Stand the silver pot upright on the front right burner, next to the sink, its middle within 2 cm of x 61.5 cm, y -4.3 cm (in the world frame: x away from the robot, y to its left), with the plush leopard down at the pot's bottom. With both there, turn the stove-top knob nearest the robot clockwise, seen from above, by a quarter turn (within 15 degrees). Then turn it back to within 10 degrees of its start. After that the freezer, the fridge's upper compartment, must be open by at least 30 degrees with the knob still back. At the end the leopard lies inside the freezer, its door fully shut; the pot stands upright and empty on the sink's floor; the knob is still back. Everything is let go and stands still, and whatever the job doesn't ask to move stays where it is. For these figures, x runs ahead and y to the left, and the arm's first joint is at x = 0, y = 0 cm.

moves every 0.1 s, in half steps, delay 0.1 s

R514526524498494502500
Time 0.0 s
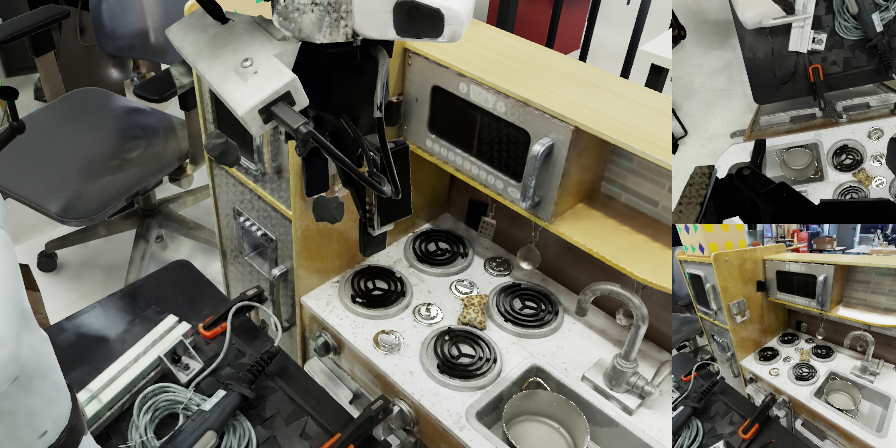C539 R504589359502600496450504587084e390519323

R528552546495490507500
R546588579493482509500
R560614601490478512500
R568630616490474512500
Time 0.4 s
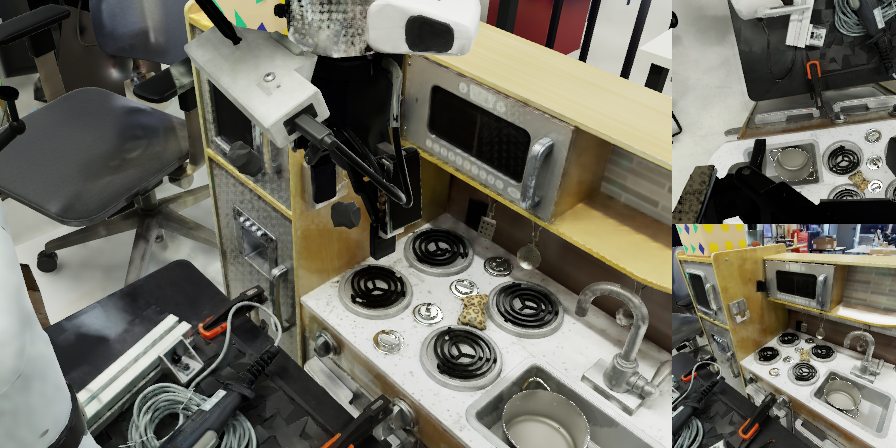C539 R507595365501600495446505584084e395516324

R573636619490474510500
R573638621491474506500
R575634621492474503500
R577628621496474501500
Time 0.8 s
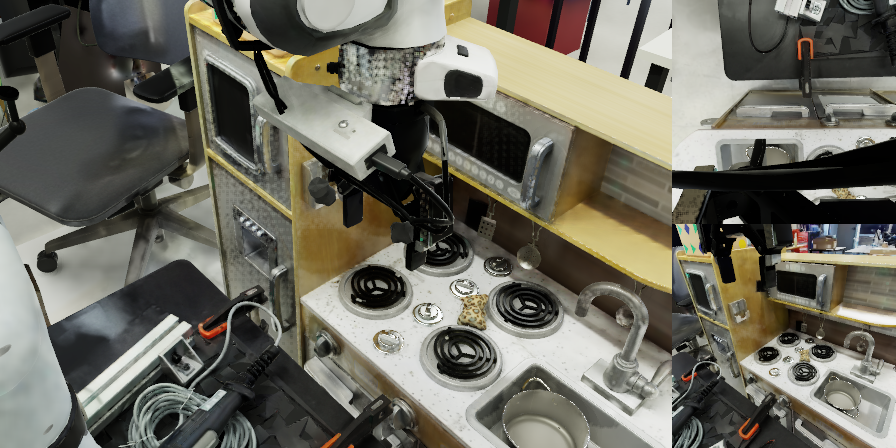C539 R515615381500600491435507576084e415508334

R580626622498474498500
R582628624501472496500
R580632626503472493500
R580634626505472493500
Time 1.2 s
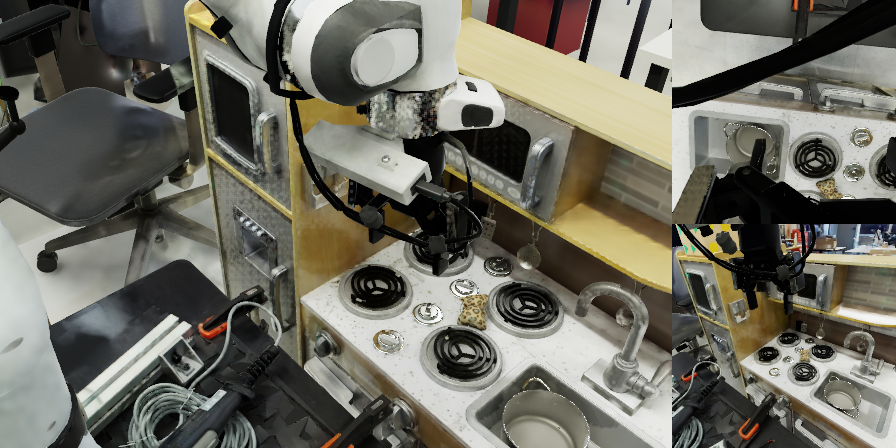C539 R524633398504599491426509567084e436506349

R578636627507472491500
R579636629508474488500
R579638629510474486500
R579638629511474484500
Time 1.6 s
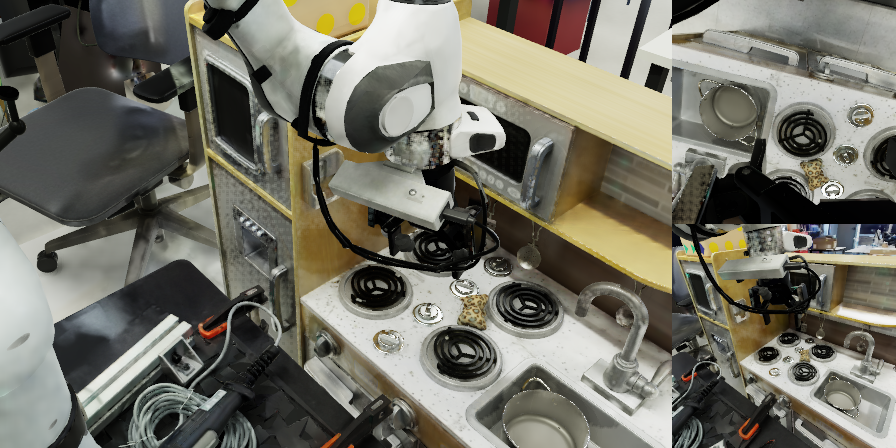C539 R532652415511599496419511558084e453512365

R581640628513474484500
R581640628515472481500
R581640630519472479500
R581638630520472476500
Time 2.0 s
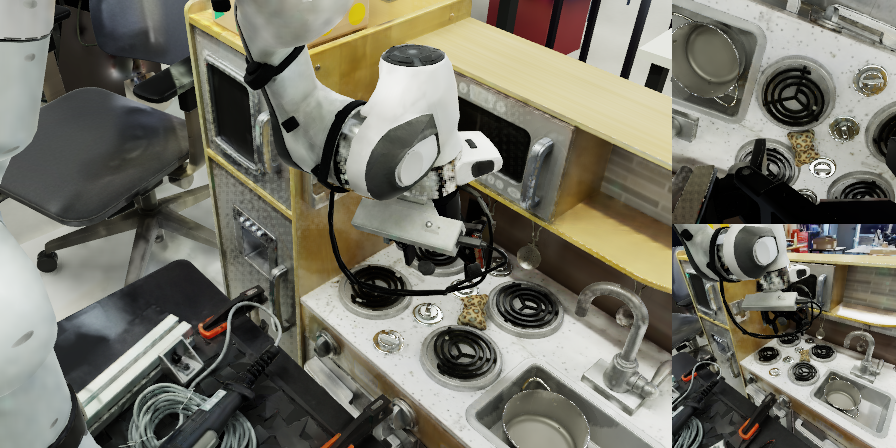C539 R541670432519598506414514549084e468525380

R579636629520472474500
R568616612518476477500
R559596596515478479500
R548562565509484484500
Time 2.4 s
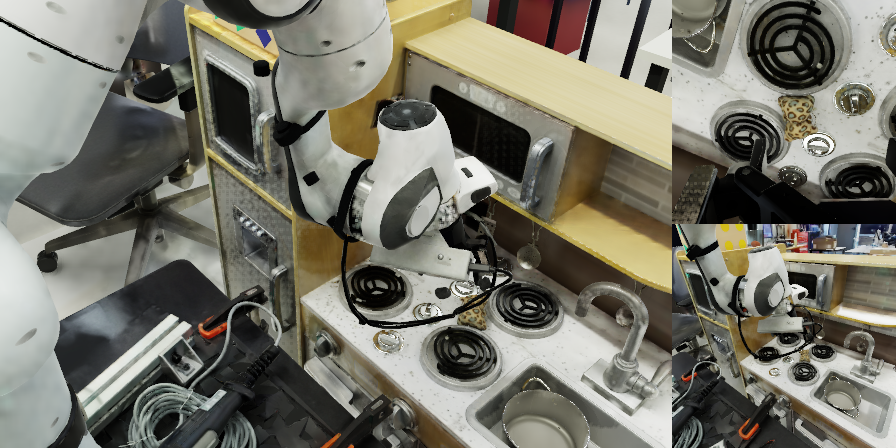C539 R548688448527595518411518541084e479541391

R539532540504490489500
R530510523503492491500
R525498516501494494500
R520496511499494494500
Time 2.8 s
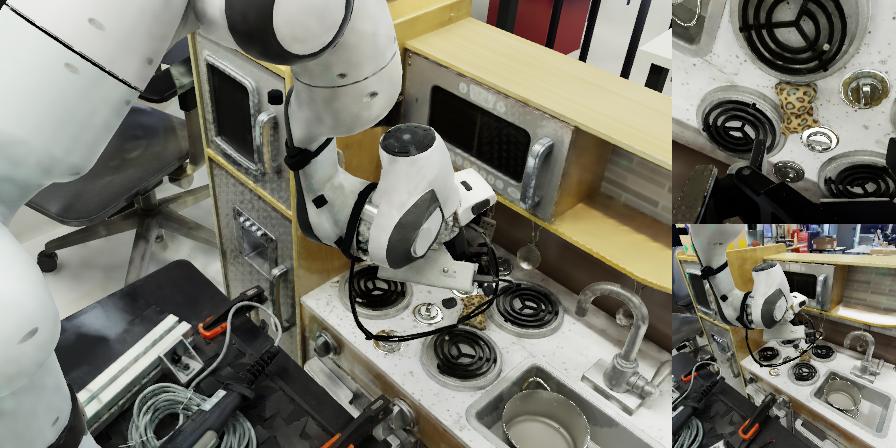C539 R551694453529593522410519539084e482550395

R517498507499496494500
R513500506
R507504505
R501504504
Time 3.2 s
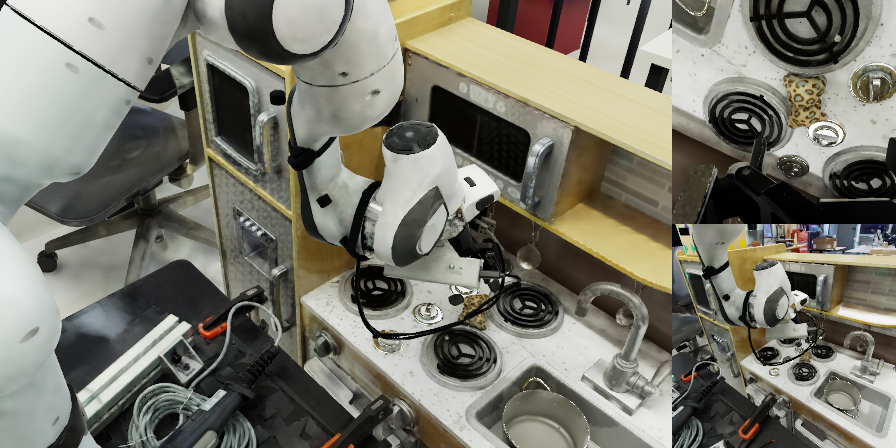C539 R553693454531592523410521537084e482550395

R500504502
hold
hold
hold
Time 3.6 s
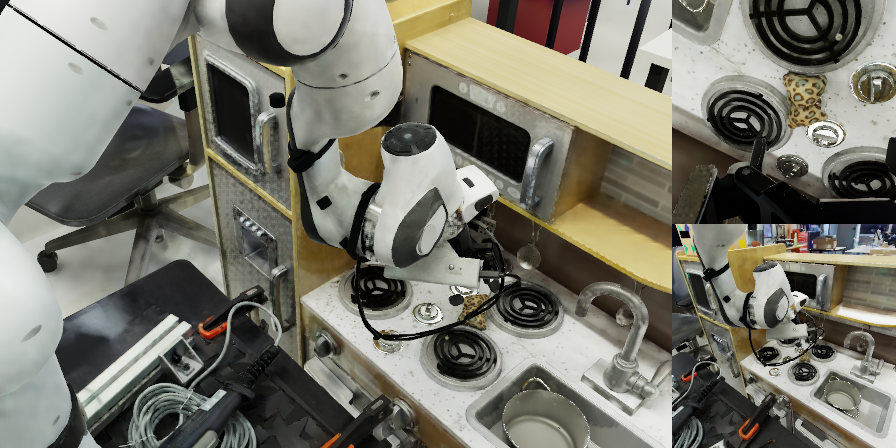C539 R553694454532592523410522537084e482551396

hold
hold
hold
R509530505510504500486
R522562508522506498486
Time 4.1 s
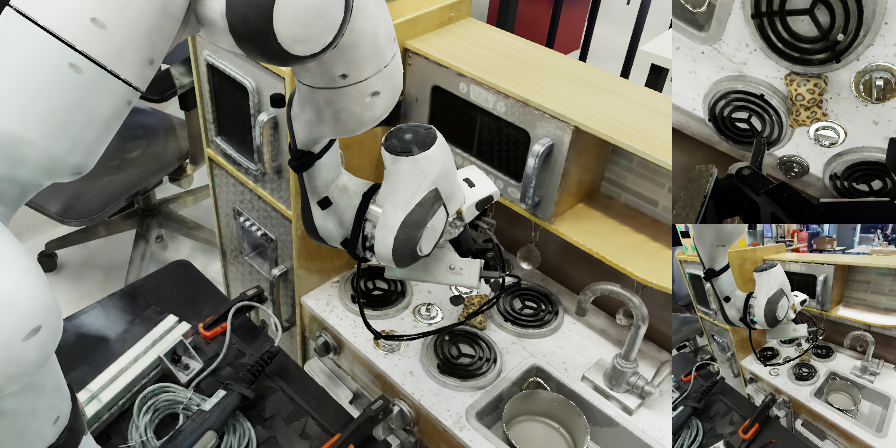C539 R554694454532592523410522537083e483552396

R533588513526506498484
R541606513528506497493
R544600521524504498500
R543584529520500499500
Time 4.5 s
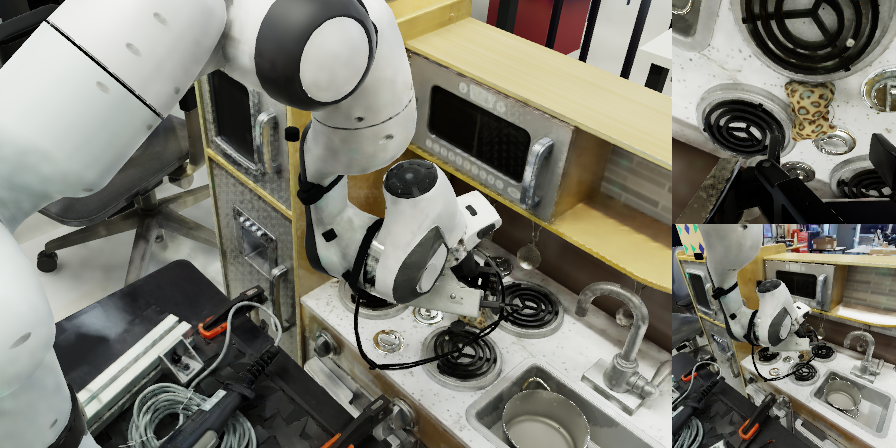C539 R556704454534589531411520540065e488562395

R538564534516498499500
R535548537514498500500
R527528530512498500500
R520514523508498499500
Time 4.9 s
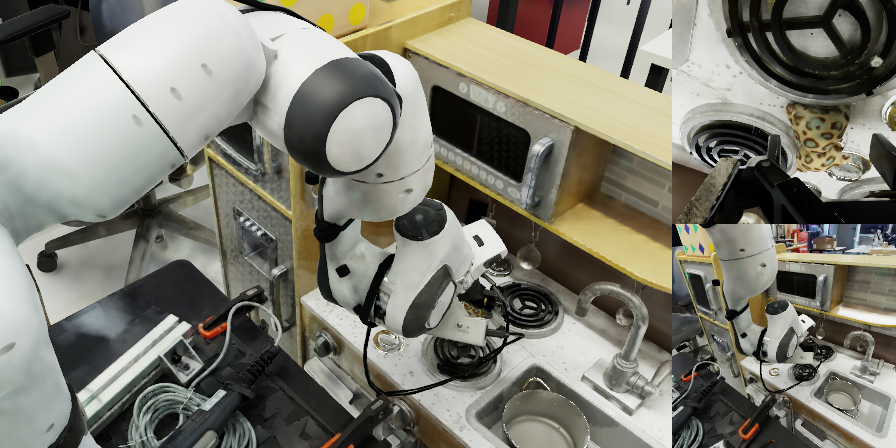C539 R560715457534587536411518541065e494575393

R515504514506498499500
R510498510
R508496509504500501461
R505498507504500501461
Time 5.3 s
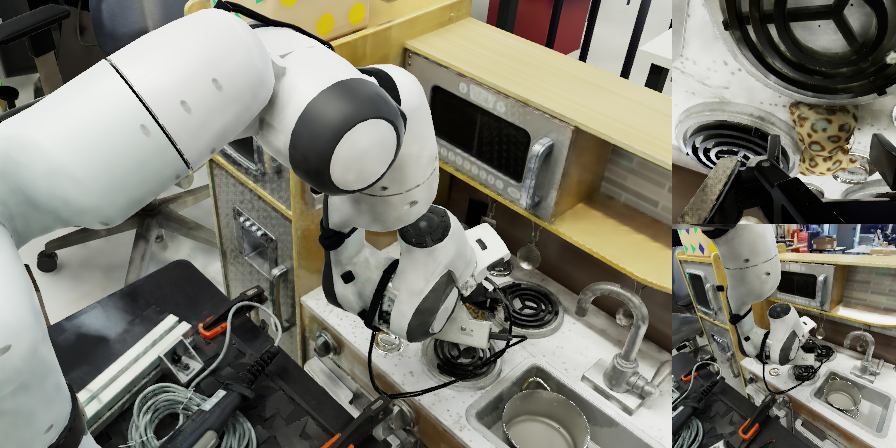C539 R562716459534586538411517541064e495578392

R505500503502500502464
R504502499502500500473
R502502498500500500482
R498502500500500500490
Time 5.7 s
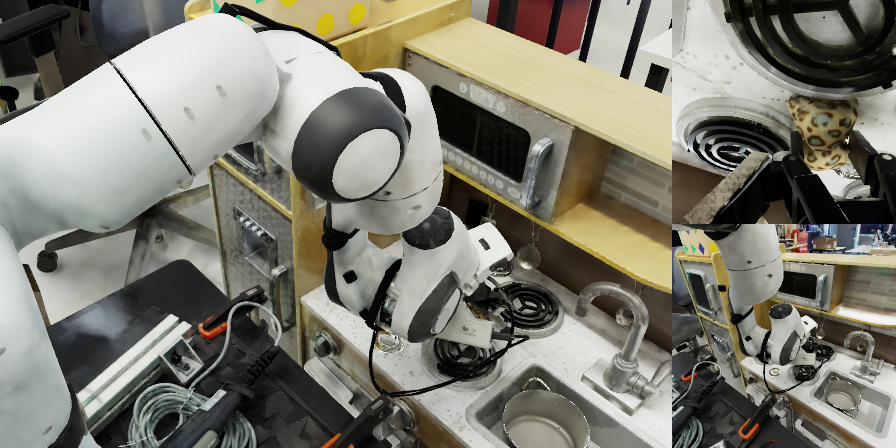C539 R563716459534585539411516542032e496578391

hold
hold
hold
hold
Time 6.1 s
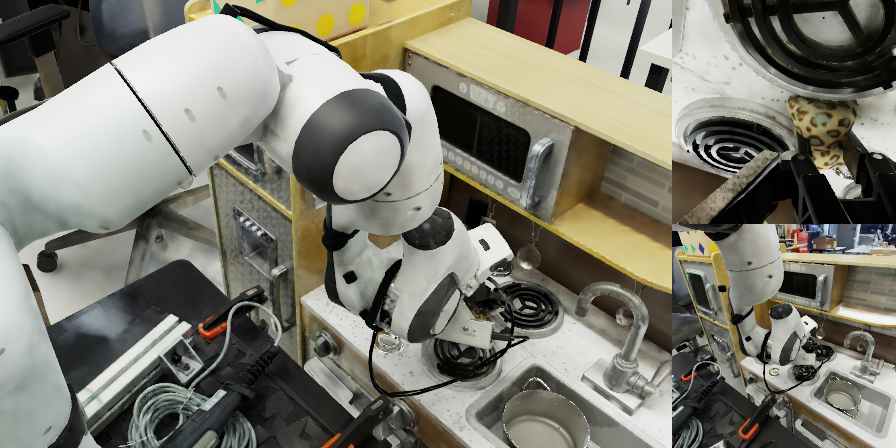C539 R562716459534585540411516542026e497578390

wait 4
R494470487506512511500
R487442474514524522500
R495410446513528528500
R504384416508528533500
R524392378491518532500
R536408352479510530500
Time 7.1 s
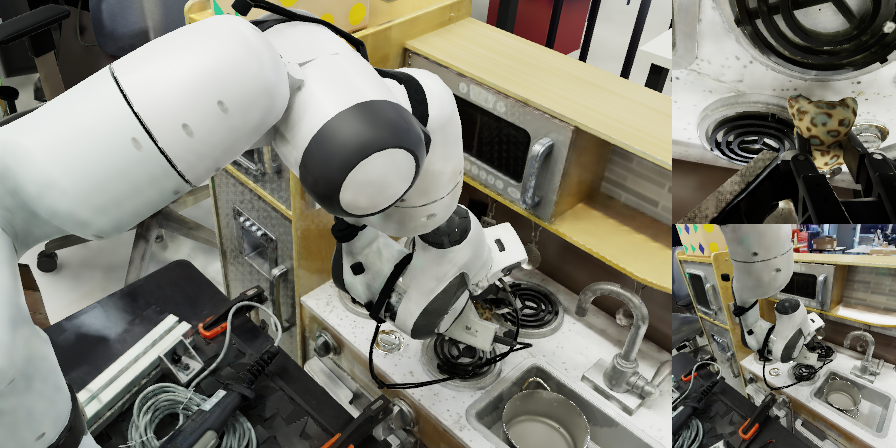C539 R565708455530585542415504553026e501572381

R541446335470502525500
R543476333467496522500
R540506339469490521500
R543522347471488521500
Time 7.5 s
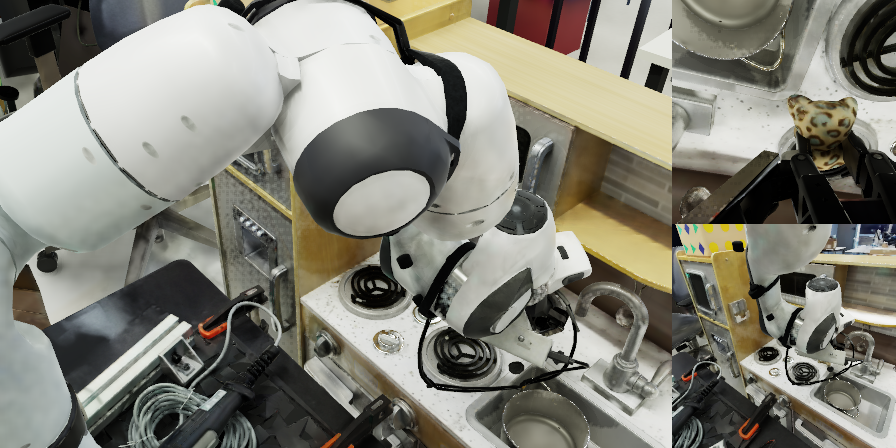C539 R576701432522593530416502555026e504562363

R551528357475486518500
R559534366478486516500
R549534394484488515500
R541532418488490512500
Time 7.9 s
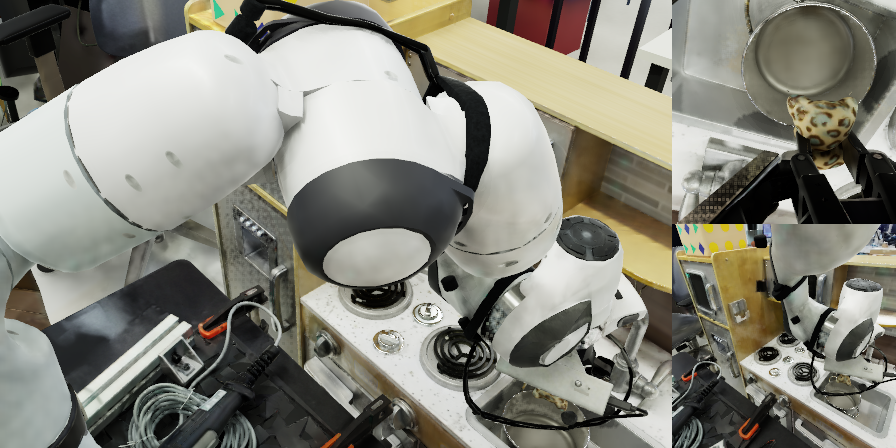C539 R584704409513597519413502550026e506563353

R523522458493494509500
R510512486497496507500
R500504502497496507500
R497500507497496505500
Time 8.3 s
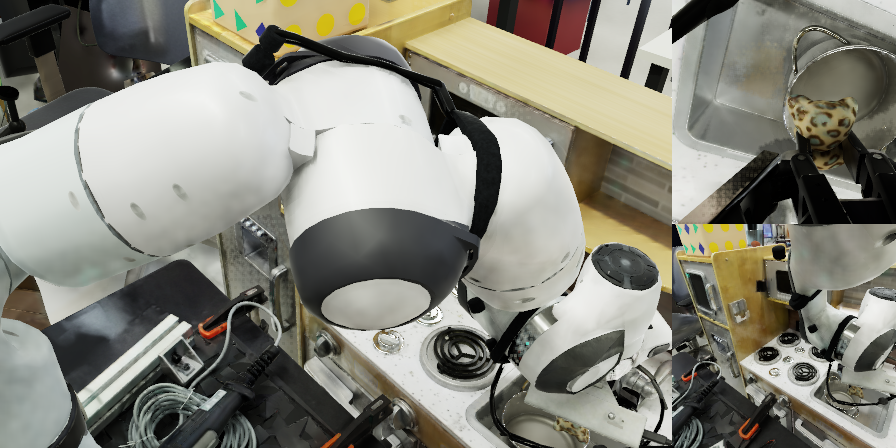C539 R588708400510598516412501548026e507567349

R496498503
R496498501
hold
hold
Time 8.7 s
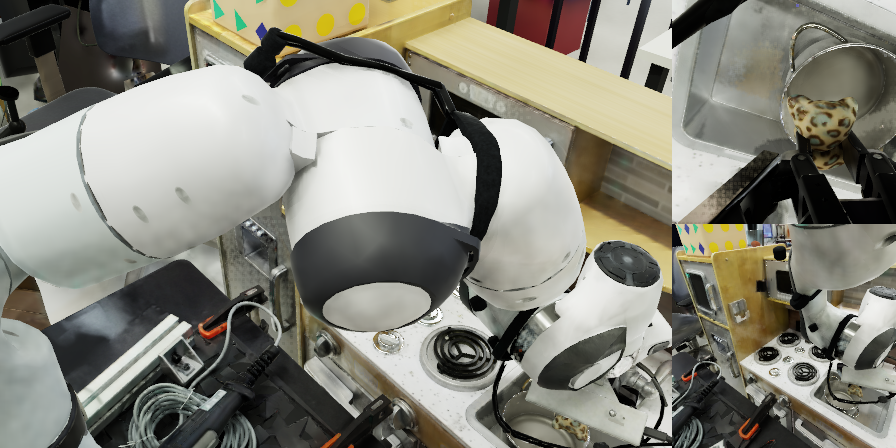C539 R588708401509598516412500547026e507568349

hold
hold
hold
hold
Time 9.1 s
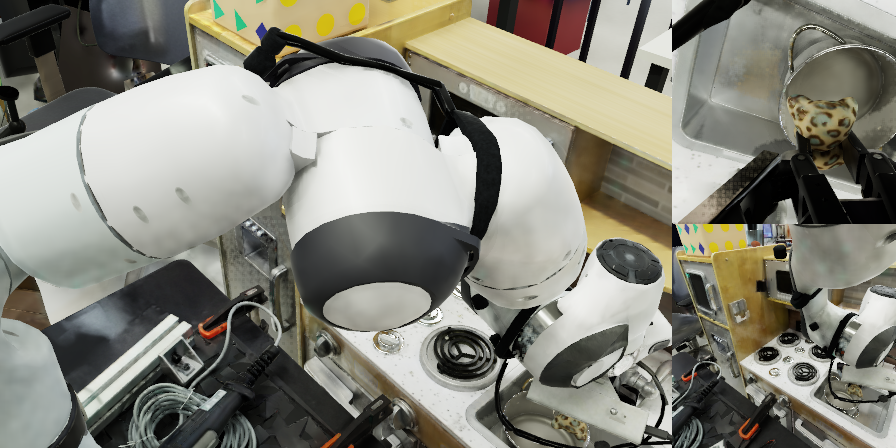C539 R588708401508599515411500546026e507568349

R482520515
R464540528
R461566531
R464586526
R480594514
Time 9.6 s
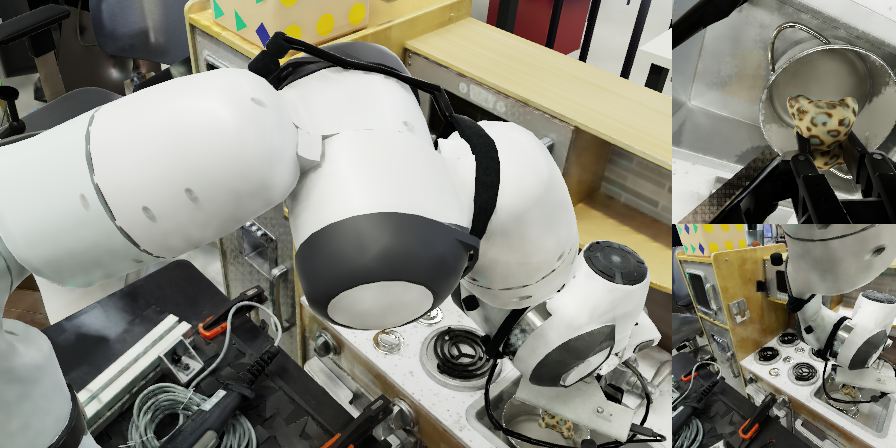C539 R583713404506599515411499545026e508571351

R496594503501506496500
R512584500503506493500
R521574503503506493500
R521550505503506493500
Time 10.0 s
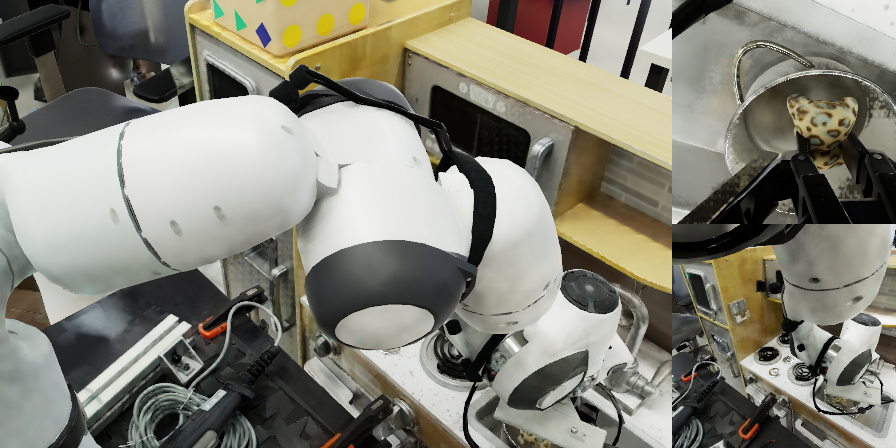C539 R579726405505599515411498545026e509579354

R521528505501504494500
R519512505501502494525
R517504503501502494525
R512502502501502494523
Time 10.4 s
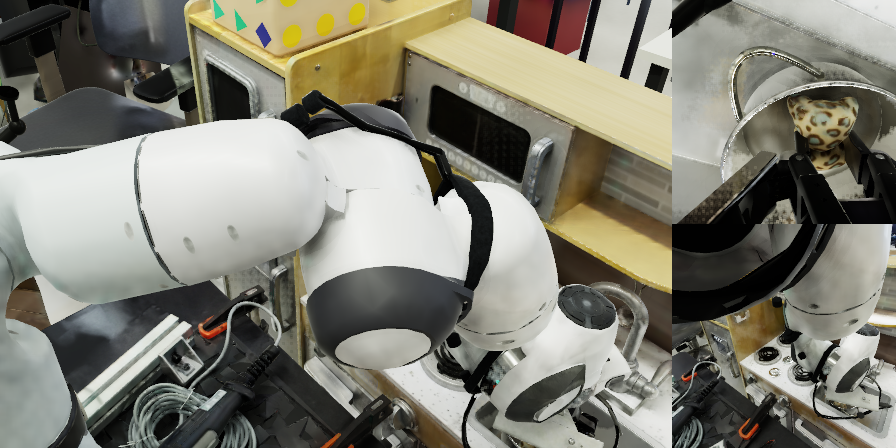C539 R581730406505599515411498546033e509584354

R510504500501502494515
R508504499501502496506
R504504499
hold
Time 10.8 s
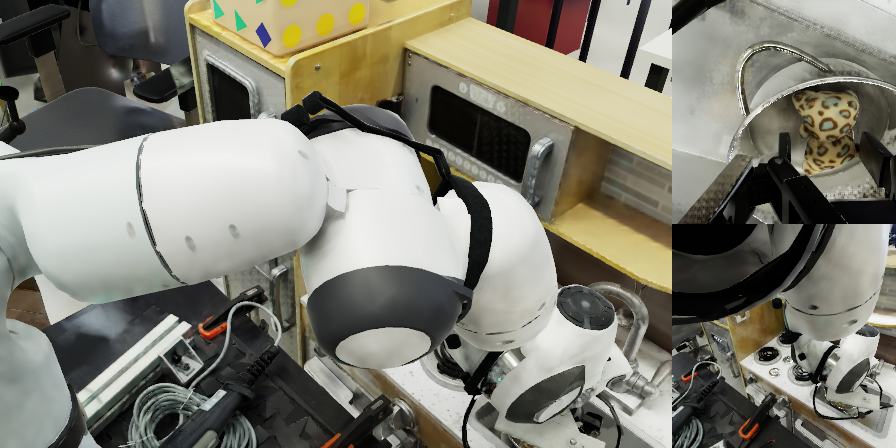C539 R582730406507599516411499546052e509585355

hold
hold
hold
hold
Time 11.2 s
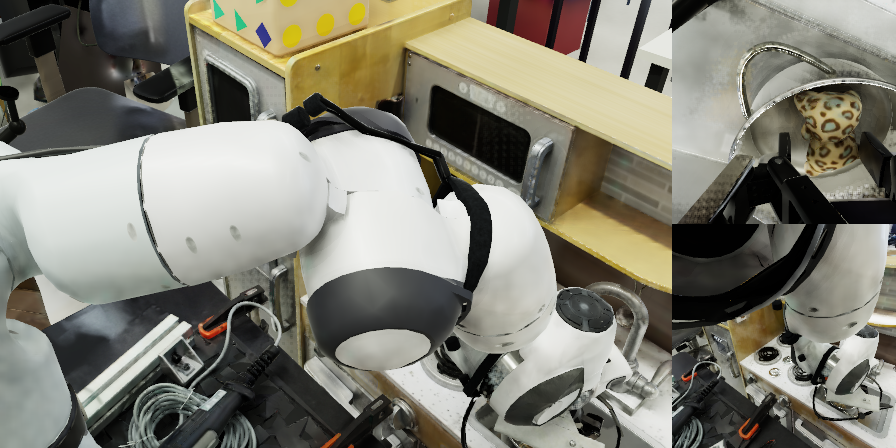C539 R582731406508598516411500546052e509585355

hold
R497470494
R494442491
R485410486498496500500
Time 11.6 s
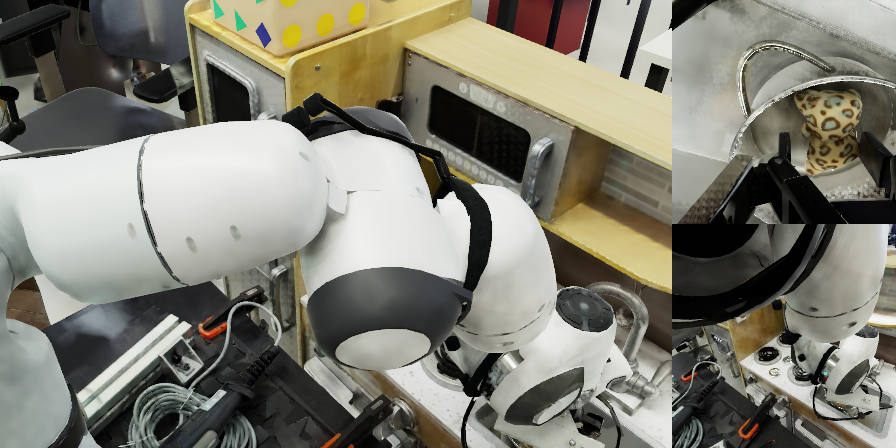C539 R582730406508598516412500547052e509584355

R471384483496492503500
R429394490493472505483
R390414496491454508483
R374440499490448510479
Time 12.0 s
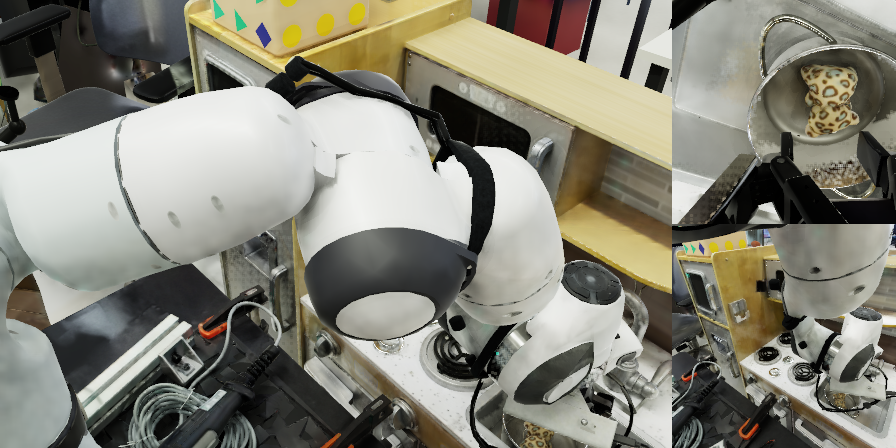C539 R583719407510598515409503542045e508576355

R376458499490450510487
R407468491493464509495
R437472486495478507500
R459474485497486507500
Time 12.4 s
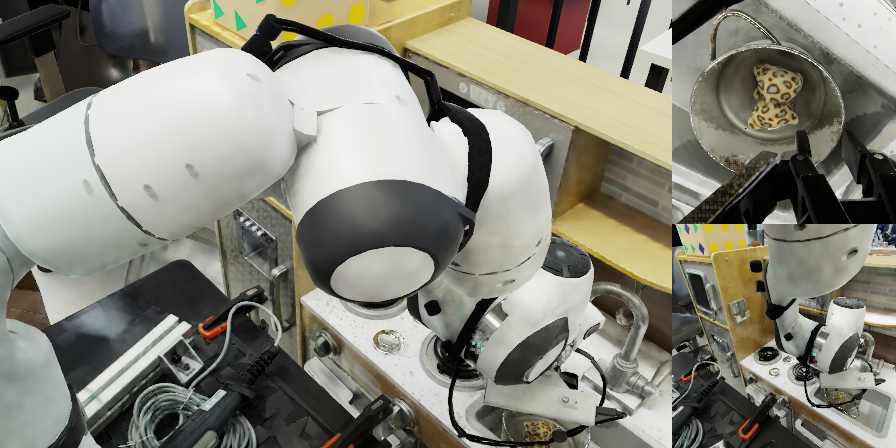C539 R571716409505599513403502524027e507567355

R469476485497490505500
R473478484497492505500
R473480484499492504500
R477482486499494504500
